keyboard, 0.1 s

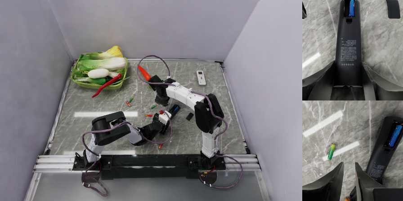R 89 878 522, 16 91 39, 90 3 -44, 23. L 104 935 422, 58 34 74, 78 0 -62, 47. Camera 953, 2 85 52, 100 -2 0

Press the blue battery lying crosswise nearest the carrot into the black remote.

R> a13 f1 q2 z14 L> x46
